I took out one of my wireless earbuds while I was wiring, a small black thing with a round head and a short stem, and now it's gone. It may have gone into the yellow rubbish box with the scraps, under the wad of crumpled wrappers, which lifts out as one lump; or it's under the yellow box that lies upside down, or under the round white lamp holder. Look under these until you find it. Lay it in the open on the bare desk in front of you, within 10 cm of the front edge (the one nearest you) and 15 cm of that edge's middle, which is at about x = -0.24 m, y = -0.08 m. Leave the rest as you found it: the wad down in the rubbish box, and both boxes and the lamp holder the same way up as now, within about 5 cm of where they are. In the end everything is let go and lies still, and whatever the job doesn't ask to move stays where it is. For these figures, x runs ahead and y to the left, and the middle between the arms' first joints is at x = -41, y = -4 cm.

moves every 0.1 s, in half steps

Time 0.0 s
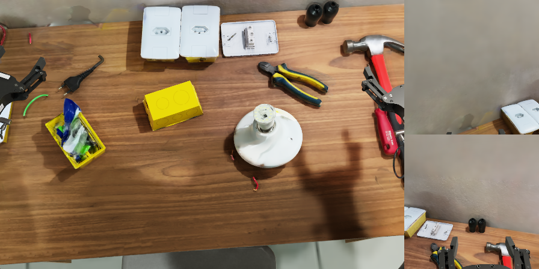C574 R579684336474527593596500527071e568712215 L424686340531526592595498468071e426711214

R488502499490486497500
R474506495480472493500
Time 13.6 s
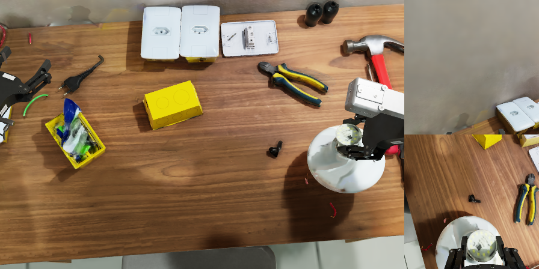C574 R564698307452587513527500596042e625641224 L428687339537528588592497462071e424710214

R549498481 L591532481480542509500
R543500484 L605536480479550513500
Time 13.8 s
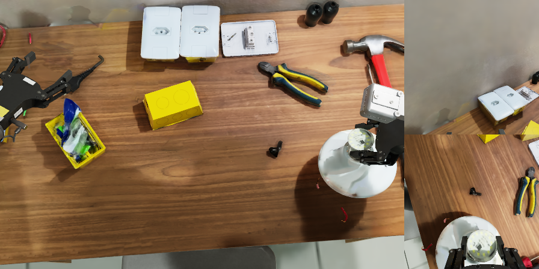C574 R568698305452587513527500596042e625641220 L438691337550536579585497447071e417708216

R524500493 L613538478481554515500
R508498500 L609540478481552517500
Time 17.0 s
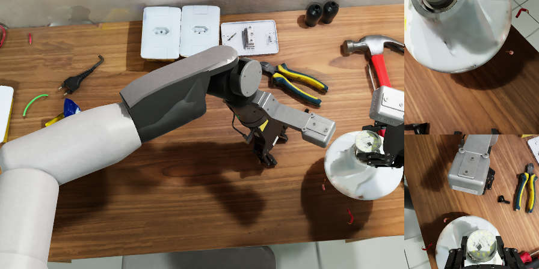C574 R570697305452587514528500596042e625642219 L540737311540589478451500413049e442668287

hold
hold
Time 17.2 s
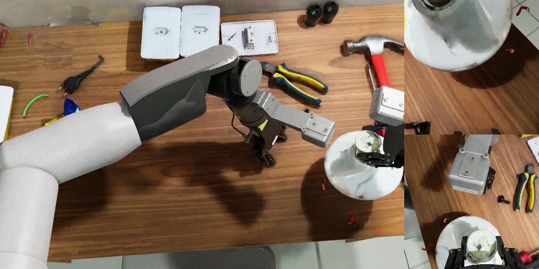C574 R570697305452587514528500596042e625642219 L540737311540589478451500413049e442667287

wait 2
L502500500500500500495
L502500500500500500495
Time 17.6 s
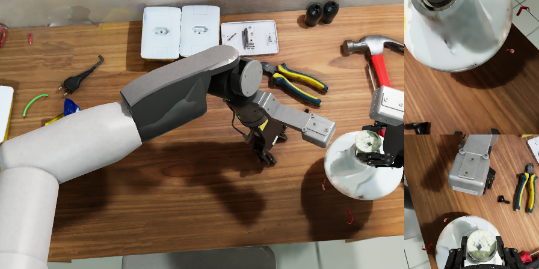C574 R570697305452587514528500596042e625642219 L540737311540589478451500413046e442667287

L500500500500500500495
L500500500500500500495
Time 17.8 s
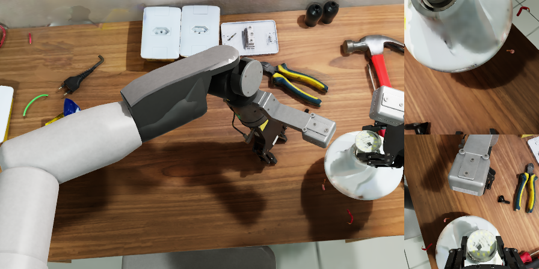C574 R570697305452587514528500596042e625642219 L540737311540589478451500413043e442667287

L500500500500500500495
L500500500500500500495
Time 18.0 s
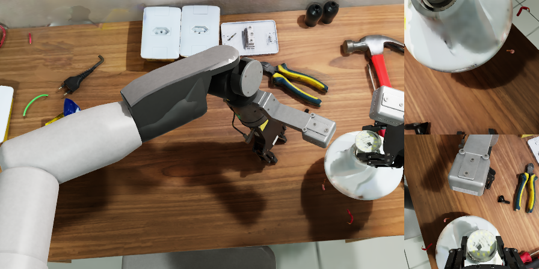C574 R570697305452587514528500596042e625642219 L540737311540589478451500413040e442667287

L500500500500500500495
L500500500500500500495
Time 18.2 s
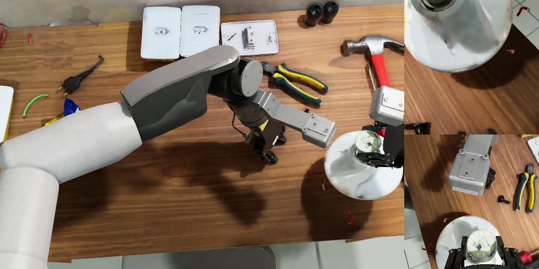C574 R570697305452587514528500596042e625642219 L540737311540589478451500413036e442667287

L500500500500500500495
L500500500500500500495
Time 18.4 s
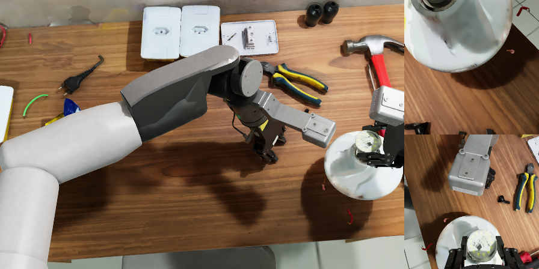C574 R570697305452587514528500596042e625642219 L540737311540589478451500413033e442667287

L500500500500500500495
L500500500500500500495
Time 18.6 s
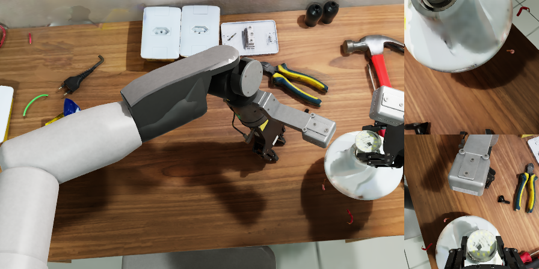C574 R570697305452587514528500596042e625642219 L540737311540589478451500413030e442667287

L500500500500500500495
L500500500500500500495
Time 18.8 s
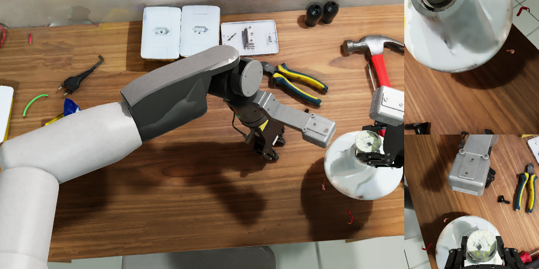C574 R570697305452587514528500596042e625642219 L540737311540589478451500413027e442667287

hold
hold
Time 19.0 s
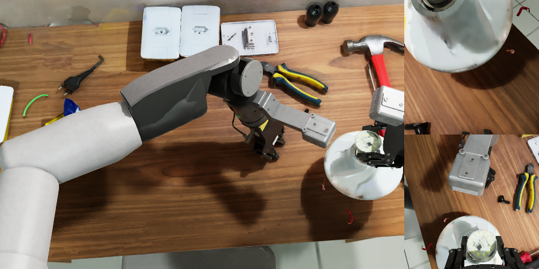C574 R570697305452587514528500596042e625642219 L540737311540589478451500413025e442667287

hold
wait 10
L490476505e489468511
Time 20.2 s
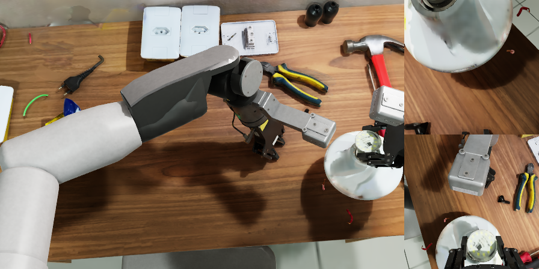C574 R570697305452587514528500596042e625642219 L540736311540589477451500413025e442666287

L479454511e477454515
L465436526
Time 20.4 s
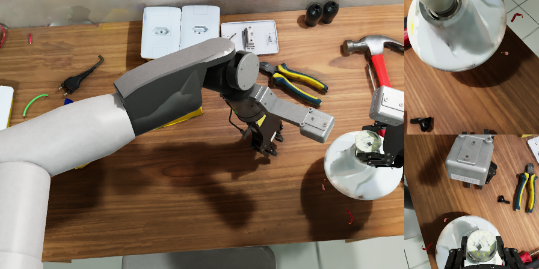C574 R570697305452587514528500596042e625642219 L539732312540589477451500413025e440662289

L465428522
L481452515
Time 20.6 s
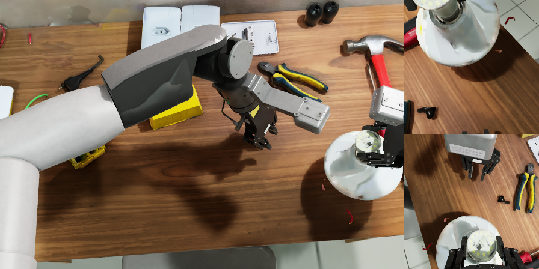C574 R570697305452587514528500596042e625642219 L535725314540589478451500413025e437658290

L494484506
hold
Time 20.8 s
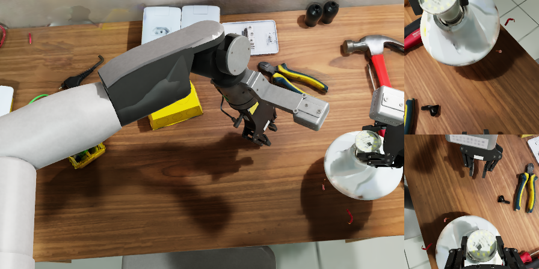C574 R570697305452587514528500596042e625642219 L534723315540589478451500413025e436657290

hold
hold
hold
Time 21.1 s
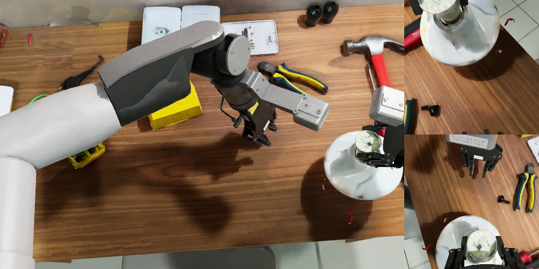C574 R570697305452587514528500596042e625642218 L534723315540589478451500413025e436658290

R520500491 L504500500498484498540
R537500484 L508498502498470498540
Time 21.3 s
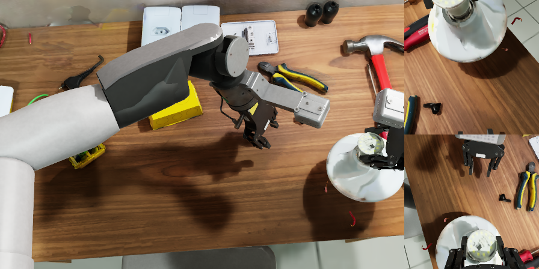C574 R572697303452587513527500596042e625642217 L535723315542589481459500409047e435659289

R530500490 L512498499498458496533
R510500499 L516496499498448494514
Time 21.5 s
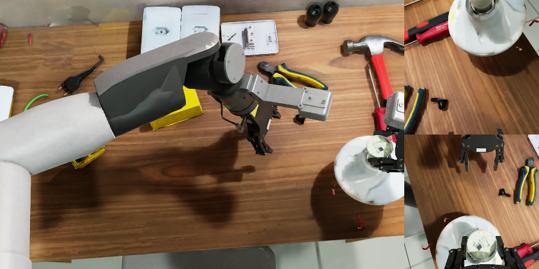C574 R575697303452587514528500596042e625642215 L536723316545588489476501403067e433662288

L516496495498446492505
L518496493498448492500
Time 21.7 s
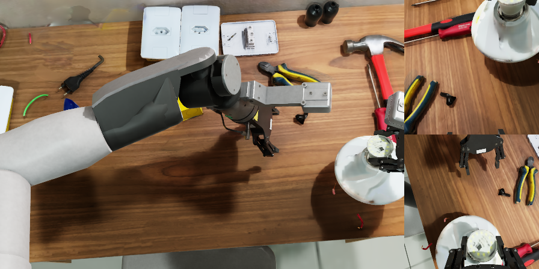C574 R575697303452587514528500596042e625642215 L537723317548588499496501400069e431669285

L520496491498448492500
L523496489497446490500
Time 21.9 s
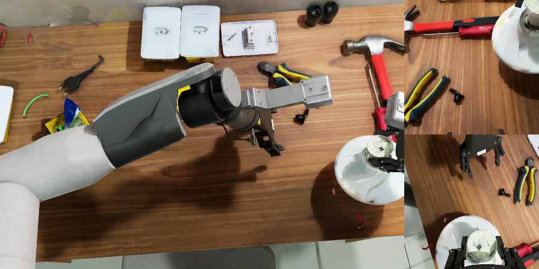C574 R575697303452587514528500596042e625642215 L539722317550586508515501401069e432676282

L523496487499446490500
L510500503504436496500e519532483
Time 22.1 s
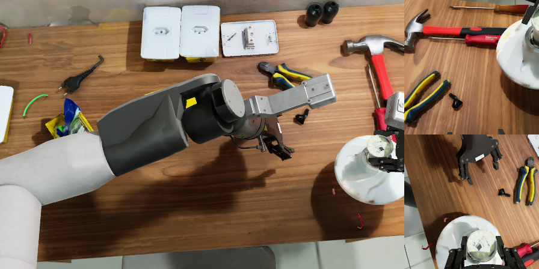C574 R575697303452587514528500596042e625642215 L541722317552584515527500404069e433678281

L508500504502426498500
L512502495500418498500e569586444
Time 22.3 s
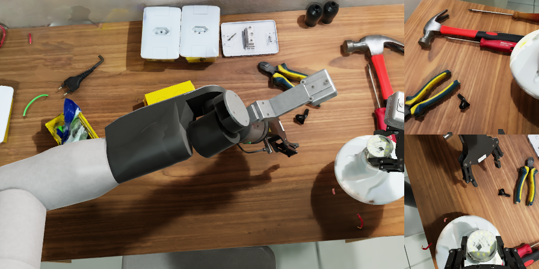C574 R575697303452587514528500596042e625642215 L542721318550583524541501409069e435682279

L512502491500414496500e579580444
L507504490498410498500e585566449
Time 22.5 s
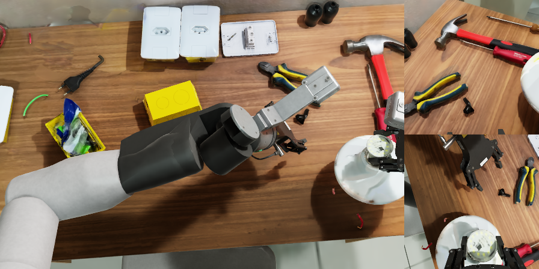C574 R575697303452587514528500596042e625642215 L544721320547581535558501418069e439686276

L501506484496420500500e576544462
L499508478494436500500e565524478
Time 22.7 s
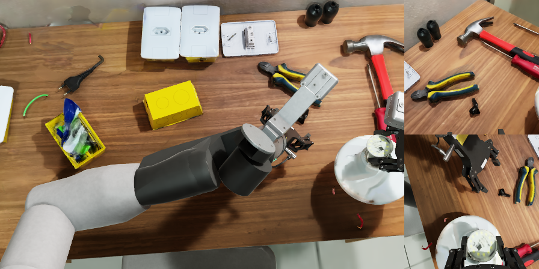C574 R575697303452587514528500596042e625642215 L544721319537581545577500436069e445690273

L503508478494468502500e538510490
L505504490498494502500
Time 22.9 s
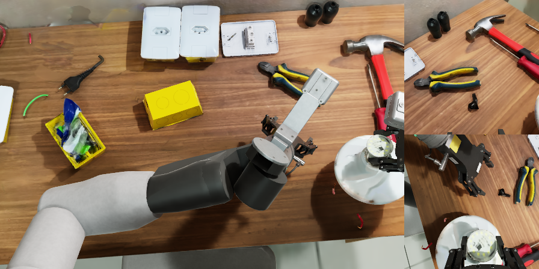C574 R575697303452587514528500596042e625642215 L544721317533582547582500442069e449690272

hold
hold
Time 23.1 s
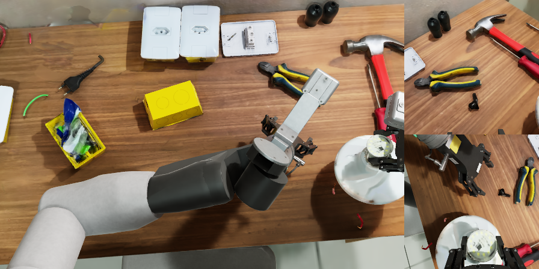C574 R575697303452587514528500596042e625642215 L544721317533582547582500442069e449690272

hold
hold
L515520517500500500466
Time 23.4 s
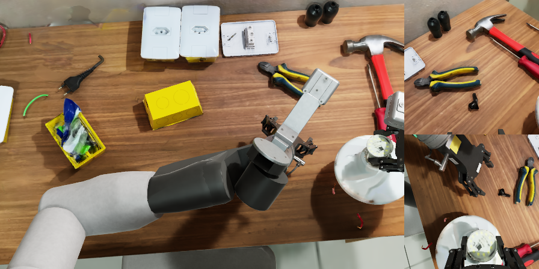C574 R575697303452587514528500596042e625642215 L544721317533582547582500442069e449690272

L526540537500500500466
L528552543500500500478e515476519
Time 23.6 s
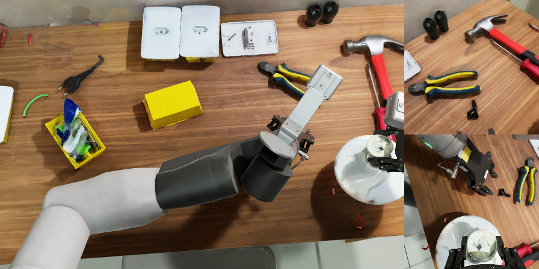C574 R575697303452587514528500596042e625642215 L548727321534582546581499442039e451689273

L526552543500500500495e519472521
L516542535
